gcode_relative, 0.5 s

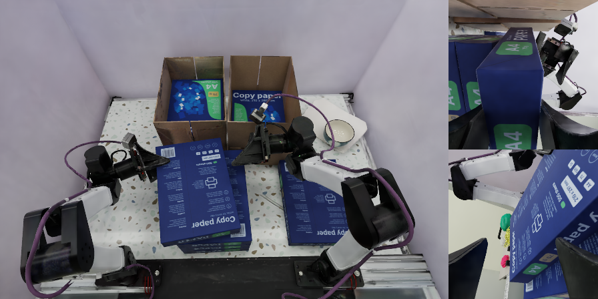R 268 -24 245, -11 99 2, 43 7 -90, 86. L 294 193 178, 48 -87 -10, 3 -10 99, 49. Camera -80 -1 851, 54 1 -84, 0 -100 -2

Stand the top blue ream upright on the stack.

T1 G91 G1 X-1.0 Y-0.6 Z0.3 A0.0 B0.3 C0.1 S86.7
T2 G91 G1 X-13.0 Y-1.8 Z28.4 A-0.9 B-7.0 C0.1 S6.4
